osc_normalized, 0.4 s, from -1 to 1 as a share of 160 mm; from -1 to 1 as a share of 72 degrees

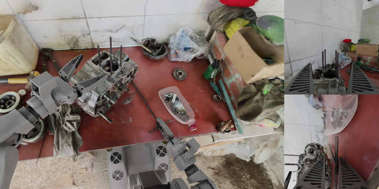R 345 -66 35, 92 35 -17, -15 -7 -99, 38. L 502 201 318, 69 -71 -9, -72 -70 1, 119. Camera 109 116 830, 45 -13 -88, -15 -99 8

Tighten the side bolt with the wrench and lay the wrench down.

[0.026, 0.009, 0.133, -0.040, 0.102, 0.001, -0.58, 0.000, 0.000, 0.000, 0.000, 0.000, 0.000, -0.99]
